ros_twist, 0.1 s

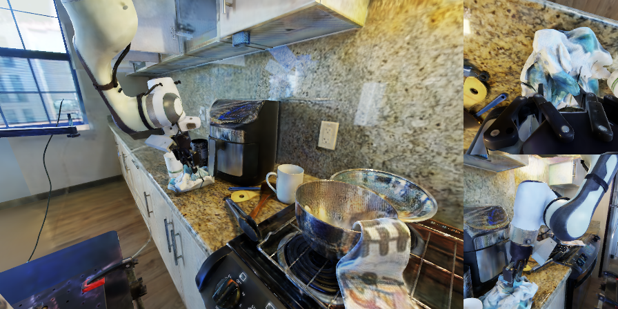R 490 300 90, 25 5 -97, -21 98 -1, 48. Camera 207 -332 386, 58 74 -33, 79 -62 0

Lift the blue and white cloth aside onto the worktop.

twist: {linear: {x: -0.014, y: -0.011, z: 0.011}, angular: {x: -0.03, y: 0.00, z: 0.00}}
gripper: {position: 0.008}
